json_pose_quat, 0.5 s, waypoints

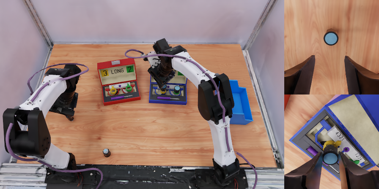R 415 -74 79, 23 25 -94, 72 -69 -1, 29. L 252 333 102, 0 43 -90, 100 1 0, 50. Camera -184 -10 942, 53 3 -85, 3 -100 -2
{"right": {"position": [0.415, -0.074, 0.079], "rotation": [0.070, -0.907, -0.385, -0.157], "gripper": 0.029}, "left": {"position": [0.252, 0.333, 0.102], "rotation": [0.157, -0.686, -0.693, -0.156], "gripper": 0.050}}

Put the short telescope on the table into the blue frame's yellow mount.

{"right": {"position": [0.409, -0.085, 0.081], "rotation": [0.008, -0.974, -0.158, -0.161], "gripper": 0.019}, "left": {"rotation": [0.158, -0.686, -0.693, -0.155]}}
